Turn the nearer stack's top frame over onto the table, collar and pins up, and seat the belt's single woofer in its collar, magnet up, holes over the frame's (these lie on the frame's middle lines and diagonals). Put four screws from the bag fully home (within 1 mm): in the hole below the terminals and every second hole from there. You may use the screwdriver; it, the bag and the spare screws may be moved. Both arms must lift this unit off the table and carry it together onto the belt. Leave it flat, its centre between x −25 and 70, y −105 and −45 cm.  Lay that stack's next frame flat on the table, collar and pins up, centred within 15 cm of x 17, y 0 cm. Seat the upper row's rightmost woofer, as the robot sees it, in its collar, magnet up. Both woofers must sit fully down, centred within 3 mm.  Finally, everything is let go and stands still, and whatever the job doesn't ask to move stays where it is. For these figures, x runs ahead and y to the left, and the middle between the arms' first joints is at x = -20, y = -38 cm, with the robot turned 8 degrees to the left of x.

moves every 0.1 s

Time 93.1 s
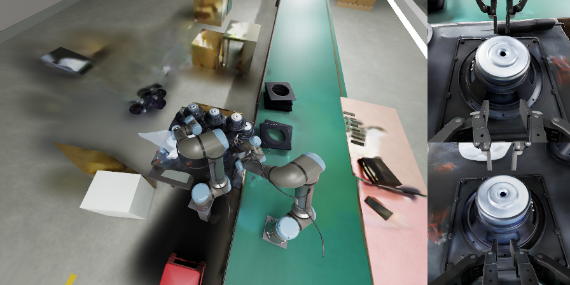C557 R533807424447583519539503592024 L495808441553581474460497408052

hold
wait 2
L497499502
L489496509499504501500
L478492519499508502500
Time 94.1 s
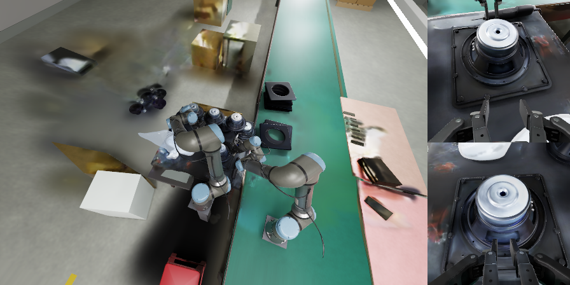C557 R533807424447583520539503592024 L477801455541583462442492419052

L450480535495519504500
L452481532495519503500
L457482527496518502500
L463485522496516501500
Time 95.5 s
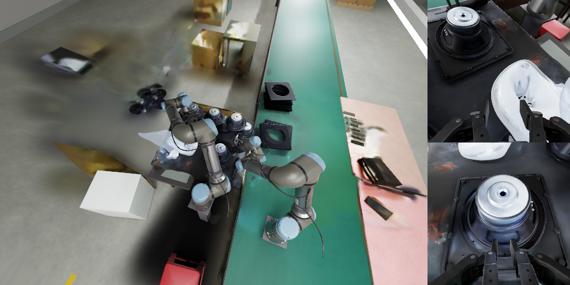C557 R533807424447583520539503592024 L454793469522580445420483443052

L502518495
L502518495500502500500
L502515496
L502514496500502500500
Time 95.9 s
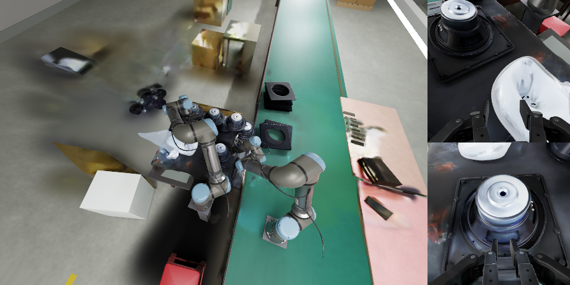C557 R533807424447583520539503592024 L455799467521581445419483444052

L501511497
L501510496
L502509496
L502511494
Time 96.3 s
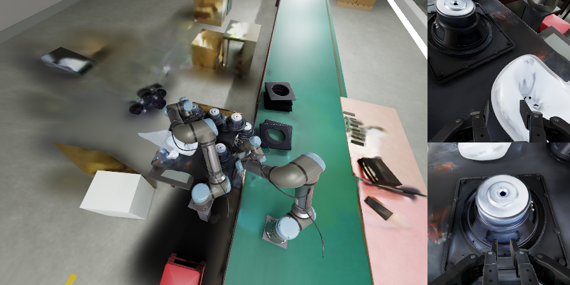C557 R533807424447583520539503592024 L455802466521581445418483445052

L502509495
L502507495
L502506496
L501505496
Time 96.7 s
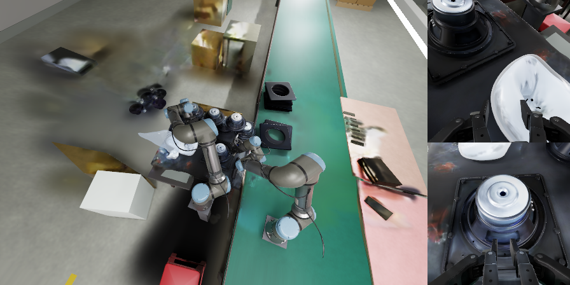C557 R533807424447583520539503592024 L456805464521581445418483445052

L501505497
L501505497
L501505497
L501504497
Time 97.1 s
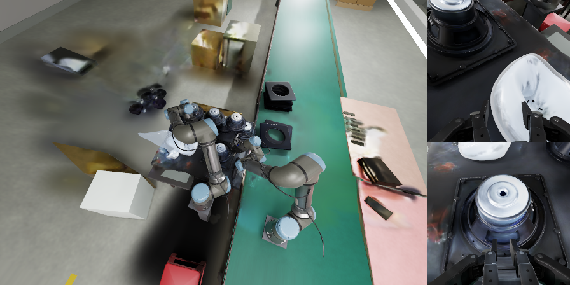C557 R533807424447583520539503592024 L456807464521581445418483445052

L501503497
L500503498
L500503498
L500503498
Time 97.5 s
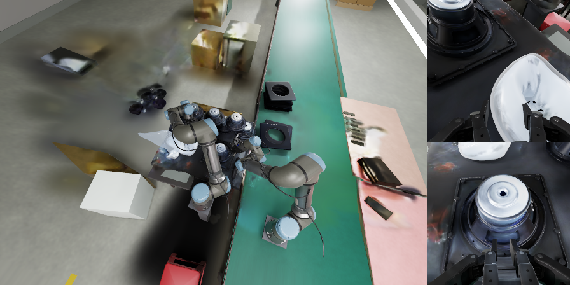C557 R533807424447583520539503592024 L457808463521581445418483445052

L501502498
L500502498
L500502498
L500503498
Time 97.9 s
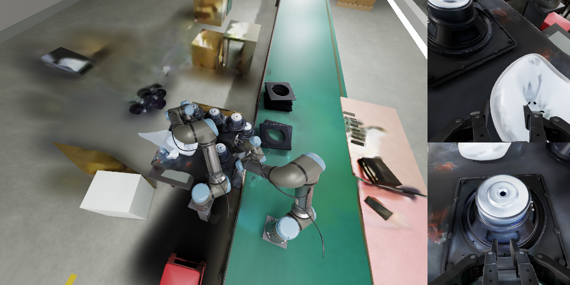C557 R533807424447583520539503592024 L457809462521581445418483445052

L500502498
L500502498
L500502498
L500502498
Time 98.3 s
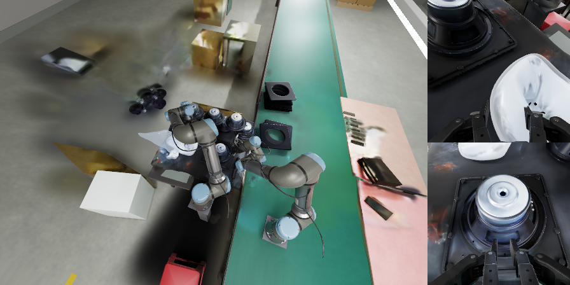C557 R533807424447583520539503592024 L457809462521581445418483445052

L500502498
hold
hold
hold
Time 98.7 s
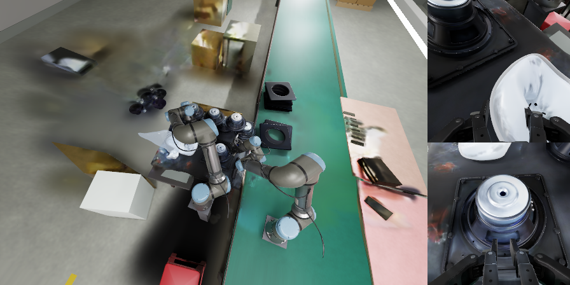C557 R533807424447583520539503592024 L457810461521581445418483445052

L500500500500501500460
L500500500500501500460
L500500500500500500460
L501500500500500500464
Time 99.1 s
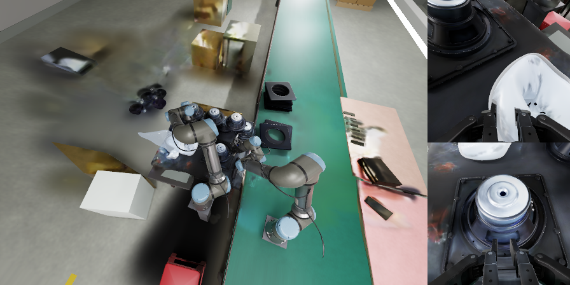C557 R533807424447583520539503592024 L457810461521581444418483445026

L501500500500500500474
L500500500500500500474
L500500500500500500474
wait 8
R504496500504500500500 L500495499503500501490
R509492499508499500500 L500490498506500502490
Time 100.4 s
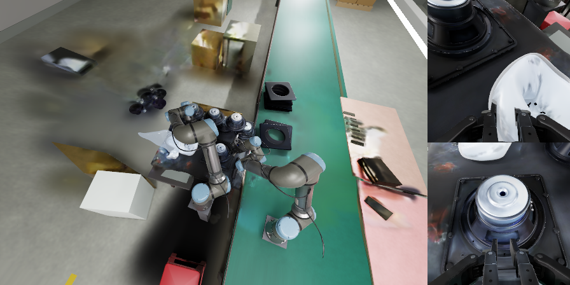C557 R534807424447582522539501592024 L457809461520582446418484445026

R512488499512498500500 L501485496509500502490
R509490499510497499500 L500488497507500502490
R509490500510498499500 L501491496508500502490
R510489500511498499500 L500494496510499503490
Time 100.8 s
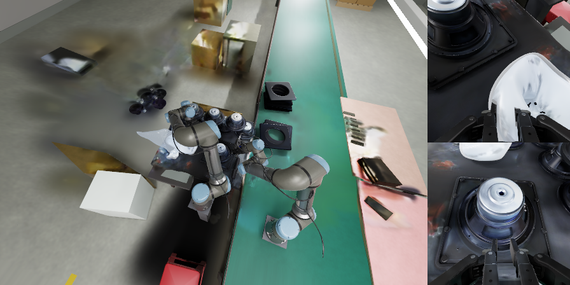C557 R537803424447580529537490593024 L457805460518586453418487444026

R511488499512498500500 L501494494512499503490
R509490499510498500500 L500495496510499502490
R509490499510498500500 L502495497510500502490
R510489500511498500500 L502495498511500502490
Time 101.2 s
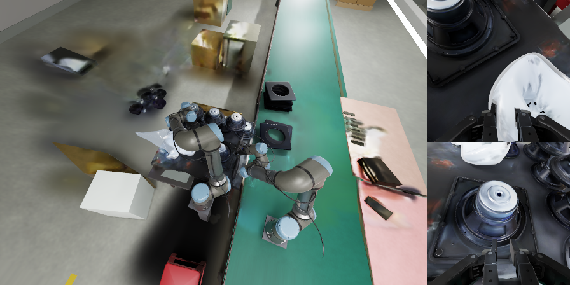C557 R540800424447575539535478591024 L458803458516592465419492442026

R512488499512497500500 L503494497512500503490
R510490500510498500500 L502495498510500502490
R510490500510498500500 L503494499510499503490
R510489500511498500500 L504494500511499503490
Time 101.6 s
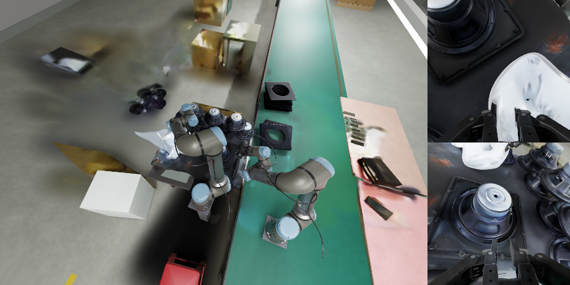C557 R544795423445569548532464588024 L459801458512597480419498441026

R512488499512497499500 L506493500512499503490
R511490499510498499500 L505495501510500502490
R511490500510498499500 L506495502510500502490
R511489500511498500500 L506494504511500503490
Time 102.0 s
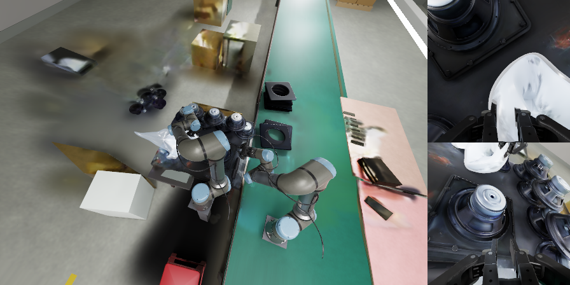C557 R548792423444563554529454584024 L461799458509599492420503441026

R512488500512498500500 L509492504512499503490
R510491499510499500500 L508494504510500503490
R510492499509499500500 L509494505510500502490
R511491499510498500500 L510494507511500503490
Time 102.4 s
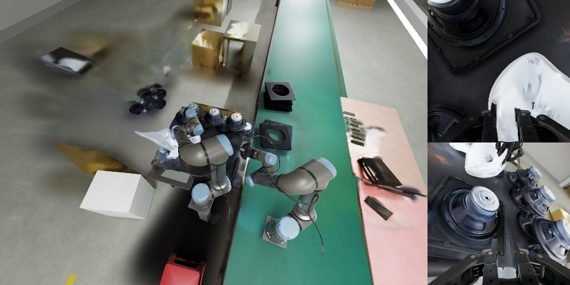C557 R552787423443554562527441576024 L464797460505600507420509441026

R512489499512497499500 L512493508512499503490
R510492499510498499500 L510495507510499503490
R509493500509498499500 L510495508509500502490
R509493500508499500500 L511496510508500502490
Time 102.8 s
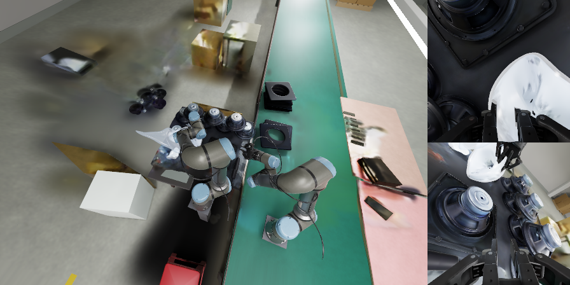C557 R555783423441546567525432569024 L467794463502598520420513442026

R509492499509498500500 L513496511509500502490
R509492499509498500500 L513496511509499502490
R508494500508498500500 L510496509508500502490
R508494500507499500500 L511496511507500502490
